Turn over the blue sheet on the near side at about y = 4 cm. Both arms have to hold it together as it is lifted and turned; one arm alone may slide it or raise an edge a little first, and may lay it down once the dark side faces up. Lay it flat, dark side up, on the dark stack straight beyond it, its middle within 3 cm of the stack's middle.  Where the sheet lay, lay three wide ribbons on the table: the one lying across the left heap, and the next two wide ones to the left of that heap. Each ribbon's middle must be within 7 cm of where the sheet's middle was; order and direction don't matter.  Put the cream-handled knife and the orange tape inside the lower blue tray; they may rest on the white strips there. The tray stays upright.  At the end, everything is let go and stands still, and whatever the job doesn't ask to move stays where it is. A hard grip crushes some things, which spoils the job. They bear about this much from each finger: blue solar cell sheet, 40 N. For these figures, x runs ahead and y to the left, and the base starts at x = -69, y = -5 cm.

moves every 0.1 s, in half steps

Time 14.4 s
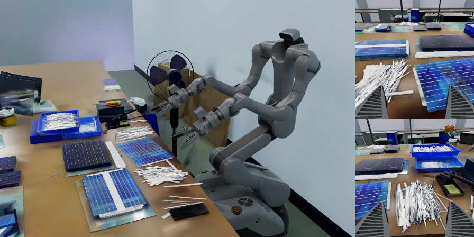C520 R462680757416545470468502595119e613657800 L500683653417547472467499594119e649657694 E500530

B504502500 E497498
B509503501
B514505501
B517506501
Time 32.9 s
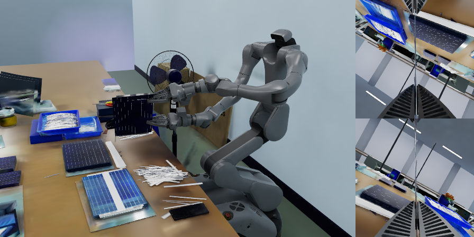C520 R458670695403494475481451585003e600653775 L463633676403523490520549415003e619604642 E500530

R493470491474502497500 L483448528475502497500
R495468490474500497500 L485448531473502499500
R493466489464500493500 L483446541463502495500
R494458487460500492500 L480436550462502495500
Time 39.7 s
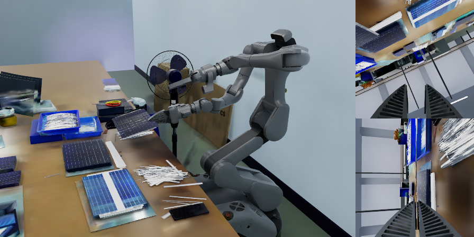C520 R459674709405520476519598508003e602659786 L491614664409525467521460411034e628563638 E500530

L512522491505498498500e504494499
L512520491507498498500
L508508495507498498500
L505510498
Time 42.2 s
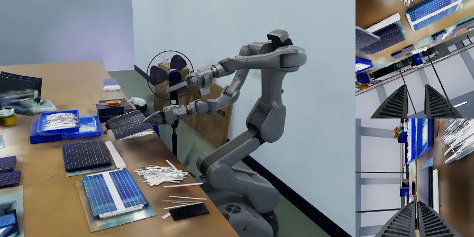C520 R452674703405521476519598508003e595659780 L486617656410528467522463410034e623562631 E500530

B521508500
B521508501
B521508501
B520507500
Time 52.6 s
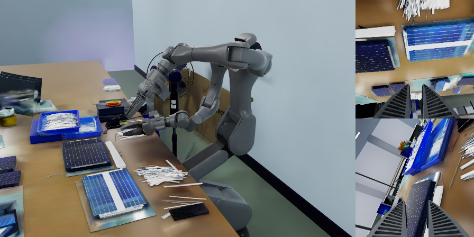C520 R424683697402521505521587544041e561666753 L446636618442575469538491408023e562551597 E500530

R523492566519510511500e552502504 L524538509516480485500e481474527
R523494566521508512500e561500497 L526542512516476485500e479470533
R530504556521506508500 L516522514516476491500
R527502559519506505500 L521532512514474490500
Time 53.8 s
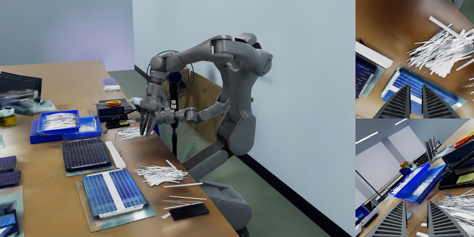C520 R436681737402514516521561577041e588663772 L463663628479593469586502449023e547548613 E500530

R524518562518490479500 L530550517509466493500
R525518558521488478500e547474552 L531548516509468493500e477500534
R526520557521488478500e551472536 L531546516509470493500e480494537
R532530552518490475500 L511524510504476500500
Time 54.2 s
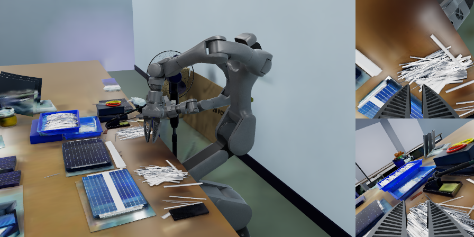C520 R440683750405527513524545586041e595658784 L469673631491596472595500469023e542550618 E500530

R527522553518490475500 L514524509504480500500
R524518556519488477500e521474542 L521530512506478496500
R525518554519488477500e524476528 L521532512506476496500e483502530
R533528555518490475500 L525538513504472495500e481502534
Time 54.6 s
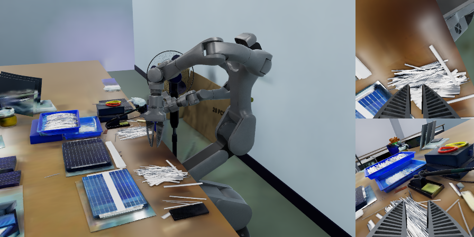C520 R444686764409540511524529593041e598654793 L473679634498597475599498486023e539552621 E500530

R530522556520490475500 L519530513503472499500
R520516537515492482500e505490515 L517528513503478499500
R518516537514492484500e508496501 L524532511501478496500
R523522553515494482500 L528536517501472498500e483516522
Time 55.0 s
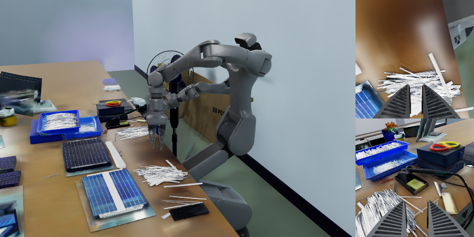C520 R447689775415550513523514596041e598651798 L477685636504597477600497505023e536555624 E500530

R517518534509496486500 L521526512501480498500e488508521
R515520529508496490500 L519522507496482499500
R515520540510498491500e509500493 L526528512496474500500
R514518526507500492500e510508480 L520522510498482499500
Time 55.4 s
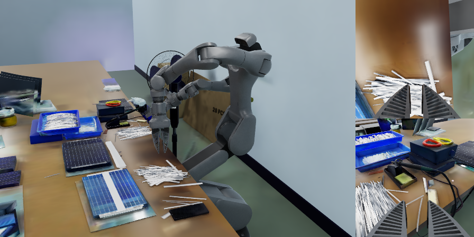C520 R450692783418555515522505597041e598649800 L481689638507597476598498519023e534558627 E500530

R509518521503502497500 L523522508496482499500
R504514525504504501500 L527526514494476500500
R505516525e512506479 L524524511496480499500
R505518517502504501500e515510471 L519518507496486499500e490508520
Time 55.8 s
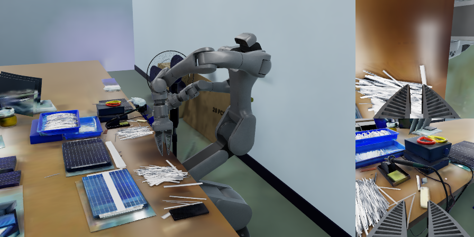C520 R452695788419555519524501597041e601650797 L486694640511596475594498533023e531563629 E500530

R505518517502506501500 L515514506496488500500e494502523
R503514510499504502500 L509508505496490500500
R501510509499504502500 L507508505497492501500
R504512508499504502500e508506477 L509510505500492500500
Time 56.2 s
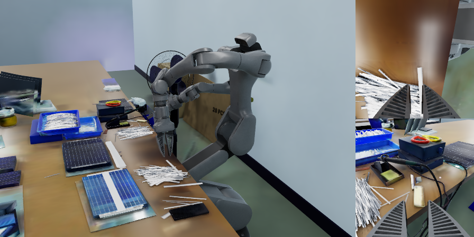C520 R452697792419554523527500596041e603650794 L487695641512595473592500540023e530564633 E500530

R504512506e510508474 L511510504498492499500e497494520
R503514503500502500500 L509508503498492499500e497490526
R500512504502504501500 L495502507499496502500
R499508502 L499502504
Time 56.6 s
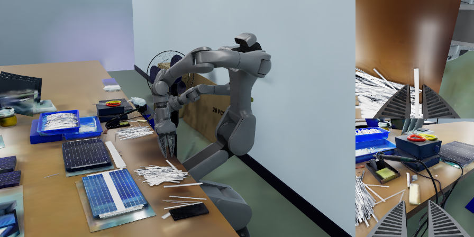C520 R453699794419553525529499596041e604651791 L489697641514595473590500544023e529564635 E500530

hold
R498502495 L503502503e500494513
R498502495 L503502503e500494513
R498502495 L490498503
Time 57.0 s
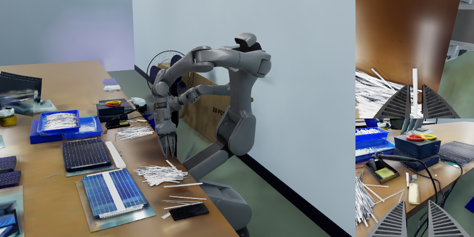C520 R453700794419553526530499595041e604651791 L490697641514595473590499544023e529563636 E500530

R497500497
R499500497
hold
hold
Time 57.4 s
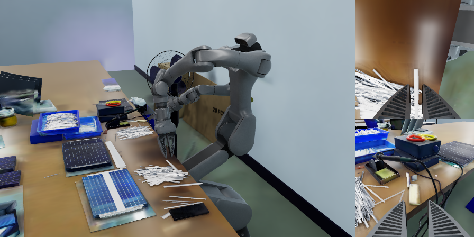C520 R453699793419553525530499596041e604651791 L489697642514595473590499544023e529563637 E500530

hold
hold
hold
R478504502 L502508501500496500500
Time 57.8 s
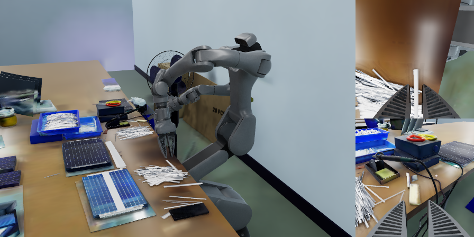C520 R452700794419553526530500595041e603652791 L489697642514595473589500545023e529563637 E500530

R456510505 L502518501
R445508505 L504522500498496499500
R443506509 L504522500498494499500e494504528
R452508510 L503522503e495498532
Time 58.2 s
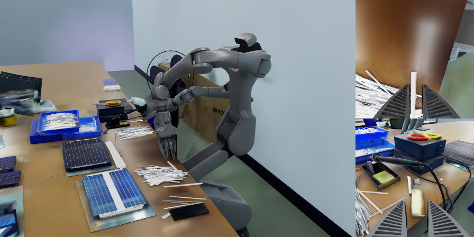C520 R444702794419553525530500595041e595656790 L491702641516595473588499548023e528565639 E500530

R460510511e466518488 L487514506
R473510509e479512488 L495510509
R483510511 L499512508
R490508509 L500510506e499492532
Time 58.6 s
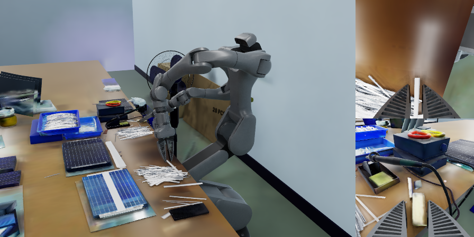C520 R438705796419553525529500596041e590659788 L489704642516595473588499548023e527566643 E500530

R493504506 L500508504e500488534
R497504503500498500495 L487496506501502503495
R499504502500498500495 L494498504500502500495
R503504503501500498491 L500500500500500500491
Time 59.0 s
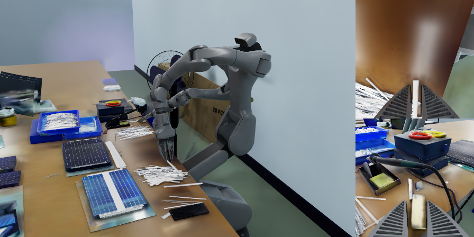C520 R437705795418552524529501596035e590659788 L488705643515595473588500548016e527565647 E500530

R504504506503500499491 L499500502500500500492
R504504506503500499491 L500500500500500500493e502488524
R504502506501500498491 L502500501500500500495e503486527
R503494503501500498491 L487486506499502502495
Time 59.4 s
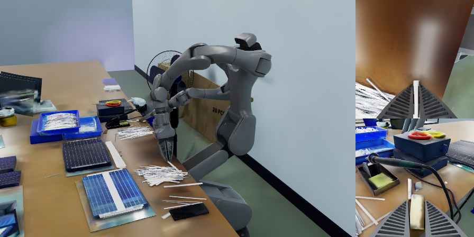C520 R437705796418552525529500596029e590659788 L488705644515595473588499548008e528563649 E500530

R502486501500500500495 L499482504500500500495
R509474488500500500495 L498468499500500500495
R515464476500500500495 L503456499498500499506
R511476483499500502506 L501470496
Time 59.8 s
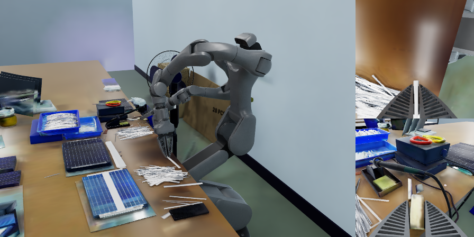C520 R439700794419553525529499596029e590659788 L488698645515595473588500547008e529560650 E500530

R503492492e505504487 L502490494
R501498496e502504488 L506500496
R500496496 L506500496
R496494499 L506500496
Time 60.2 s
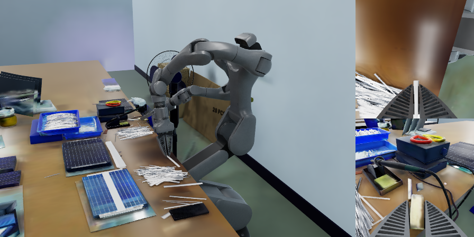C520 R440701793419553525529500596029e591659787 L487698645515595473588500547008e529559650 E500530

R496494499 L506500496
R496494499 L506502500
R496496499
hold
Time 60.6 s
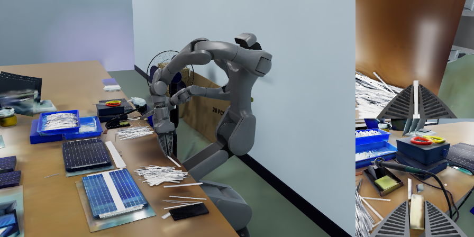C520 R439700793419552525529500596029e591659787 L488697644515595473588500548008e529558651 E500530

hold
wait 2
R515490478500496500500 L493492514500512500500
R529480457500494500500 L484484531500526500500
R529482451501492498500 L481484534500534500500
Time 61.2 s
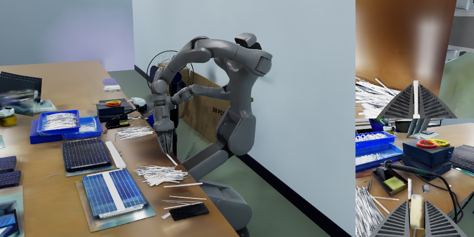C520 R441697788417552523527501596029e593658787 L487696647513595472592499540008e530557653 E500530

R522486453501490498500 L483488534500534500500
R502486449501488498500e494508481 L487492529500528500500
R488486446501488498500e477516476 L488494521500526500500
R473484452498490499500 L489496519500524500500e502494494
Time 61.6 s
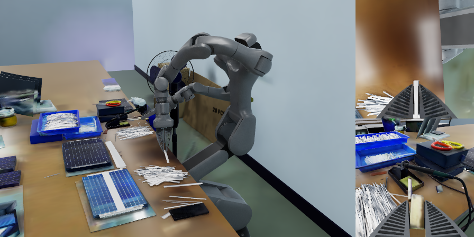C520 R441694777416552516519500598029e592659784 L484694654506595469599500517008e531553657 E500530

R464484459500492500500 L491498518500522500500e501496492
R454490462501492498500 L495502519500524500500
R448492462501492498500 L491502524500530500500
R440492465500492500500e435520474 L485500529500534500500
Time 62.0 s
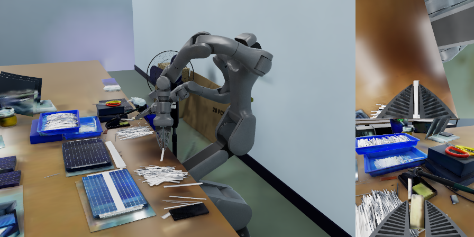C520 R432691770416553511513500599029e581663782 L482695658500595469600500498008e532552657 E500530

R436496466500494500500e433518469 L485500529500534500500
R457498478 L492500516500522500500e499500491
R454496481500496500500 L492500516500524500500e499500487
R444500479 L492502523501530498500
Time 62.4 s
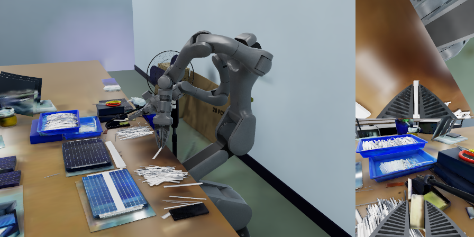C520 R423691765416553509511500599029e571665778 L479695662494595469598500480008e532551657 E500530

R434498476500496500500 L491502531501534498500
R434496476 L485500529498536499500
R434496478502496501500 L485500529498538499500
R434496478 L487500529500536500500e499500487
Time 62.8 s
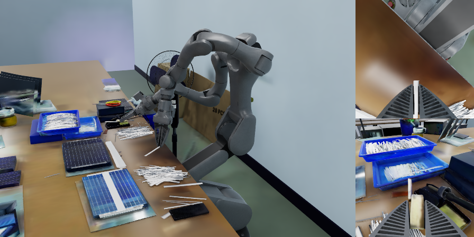C520 R410691759415553507508500600029e558665774 L477695668487595472590499456008e533550659 E500530

R435494480500496500500e439494475 L487500529500536500500e498502482
R434494478 L491506529501534498500
R434498476500496500500 L491504529500532500500
R431498474 L488500526500532500500
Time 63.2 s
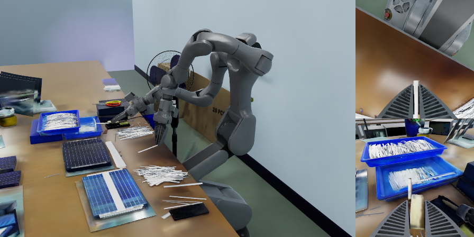C520 R396692754415553504505500600029e545663770 L475696675480595477574499433008e533549657 E500530

R427494484 L487500523500528500500e498502489
R429494484499498502500 L489500519500522500500e497506486
R431496490 L495504519500522500500
R433498497502498501500 L492504523500524500500
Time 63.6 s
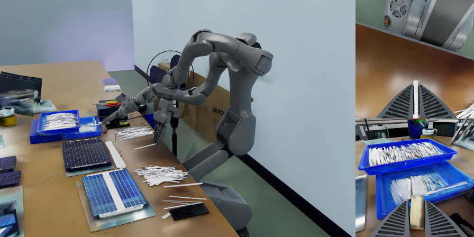C520 R382692750415553502503500600029e533660766 L473696679476595481561499421008e533550656 E500530

R434498499 L488508527500530500500
R434498505 L481508535500534500500
R433502509 L480512537500532500500e489520494
R429506512 L481516535500528500500e488526491
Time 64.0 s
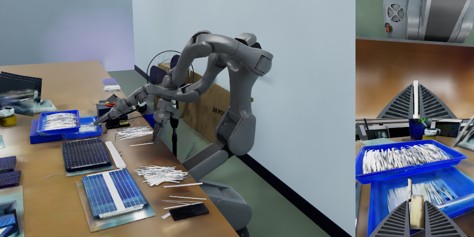C520 R369694750415553502502500600029e523654764 L469698686472595487541499409008e532552657 E500530

R438508511 L484528537501522498500
R449510511 L480534542500522500500
R471516509 L486534533500516500500
R487522506 L492532521500510500500e486540493
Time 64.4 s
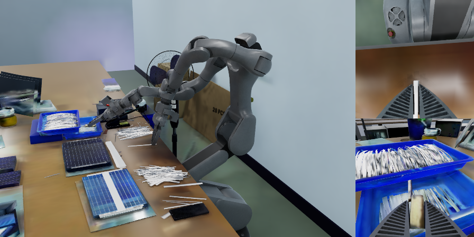C520 R361697751415553502503500600029e516650761 L466704693471595490529499404008e530558659 E500530

R497518503 L495522509e488532481
R499512502 L502516501
R499506502500500500517 L496504499500500500516
R500504500500500500517 L494500500499500502516
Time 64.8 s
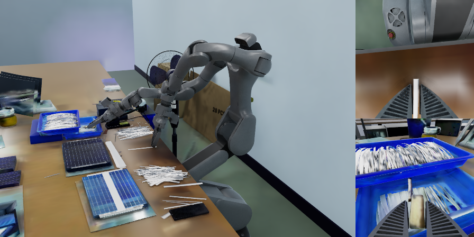C520 R361699751415553503503500600034e516650761 L467706693471595491527499404013e528561657 E500530

R500500500500500500511 L494498500499500502510e495510483
L494496498e495510479
R500490500 L500490496
R502478501 L497478497
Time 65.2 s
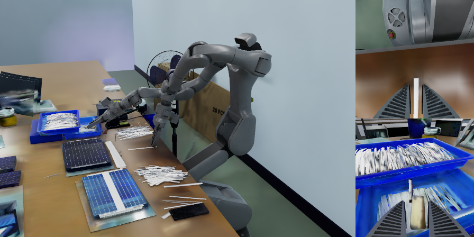C520 R361698751415553502502499600044e516650761 L467706694471595491527499404023e528562654 E500530

R501454503 L494454498
R500438506 L494436498
R499460504 L495456496
R499486504 L496484494e501496485
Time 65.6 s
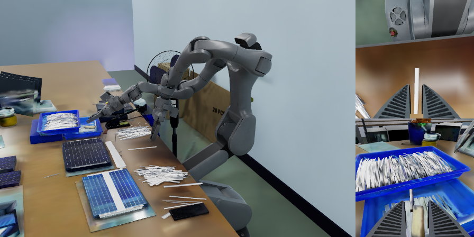C520 R361689751415552502502499600044e515649762 L466696694470595491527499404023e530556652 E500530

R500500504 Le498504489
hold
hold
hold
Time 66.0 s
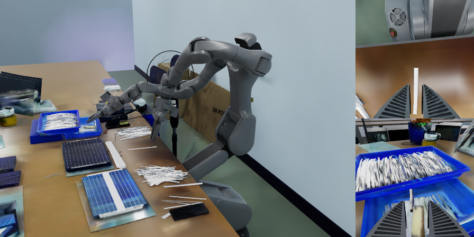C520 R361689751415552502502499600044e515649762 L466696693471595491527499404023e530556651 E500530

hold
hold
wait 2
R511500500498498499495 L511498476
R522500499499496497495 L522494451
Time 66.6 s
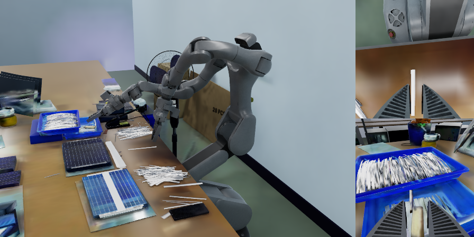C520 R361688751415552502502500600042e515649762 L468697692471595491527499404023e530556650 E500530

R527506502501496496493 L522490436501500498500
R528508500501496496500 L519488437
R527508502501494496500 L523490438502502501500
R529510502501494496500 L525492439
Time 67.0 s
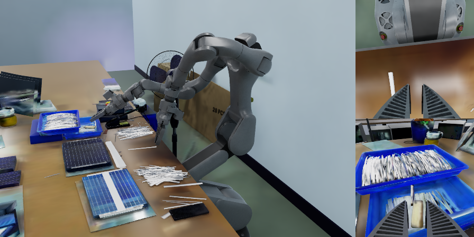C520 R366688751416554499499500600035e518651765 L473696679472596492526499403023e533551640 E500530

R529510502 L523490438501500498500
R530510500501494496500 L520490439
R530510500501494496500 L523494438501502498500e525488445
R529508502501496496500 L527496439e527490444
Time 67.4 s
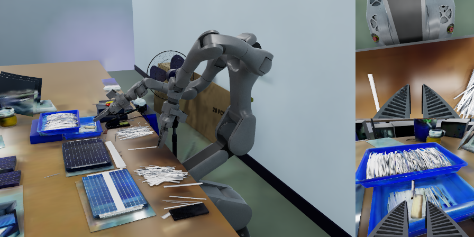C520 R371688751417556496495500600035e521652769 L479695665473596492525499403023e538547630 E500530

R530510498501494496500 L529498438503502499500
R530508500501494496500 L526496441
R529510502501494496500 L526496441501502498500
R530510500500494496500 L526496441
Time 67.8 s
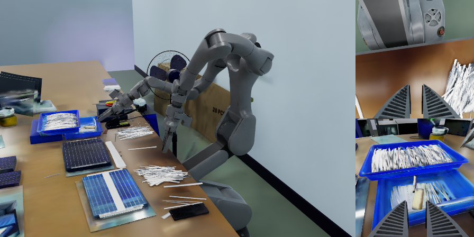C520 R376688751418557493491499600035e524654772 L485695652474596492523499403023e544545621 E500530

R532510501 L524496441
R530510498501496498500 L524494441503502499500
R530512498501494496500 L526494441
R530512500501494496500 L526494441501502498500
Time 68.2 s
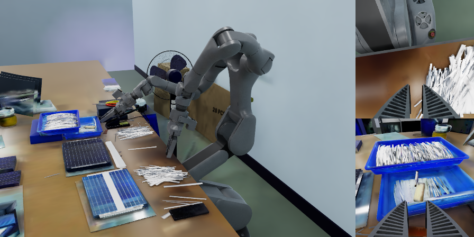C520 R382689751419559491488500599035e527655775 L491695639475597493522499402023e550543613 E500530

R527510502501494496500 L525496443
R528512500501494496500 L523496443e541500458
R527510502 L523496443503502499500e544502455
R528512500500496496500 L529498440
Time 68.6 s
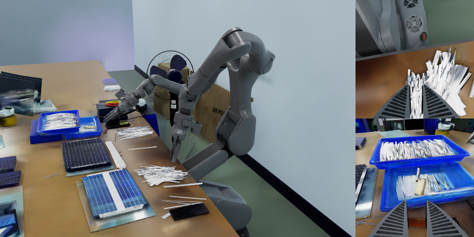C520 R386689751421560488485499599035e529656778 L497696627476597494520499402023e558543606 E500530

R528514500500496496500 L523494438503500499500
R526512499501496498500 L520494439
R527514497501494498500e517500530 L522494436501500498500e554516452
R526514499501494496500e514496533 L524496436e562524446
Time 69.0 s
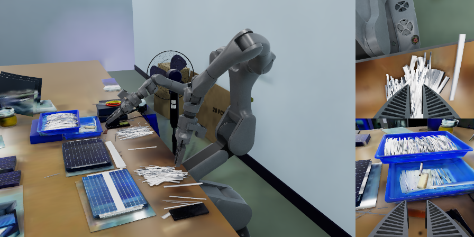C520 R391691751422561486482500598035e532656781 L502695614477597495518499402023e566544599 E500530

R515508506 L517500459
R517510500 L516502461502500501500
R522514498501496496500 L519504449e549526465
R518512498 L511500464e545532465
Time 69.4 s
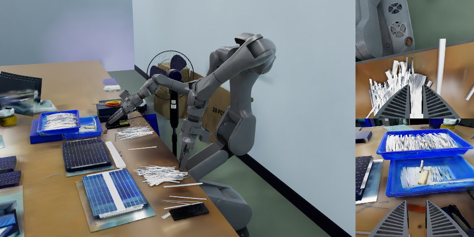C520 R394692751423562485480499598035e533656784 L506696605477597495518499402023e575548592 E500530

R517510500 L513506471
R520510499499496497500e514496526 L519512465
R520512499e512494530 L516510468e535534475
R512508507 L507506475e535538475
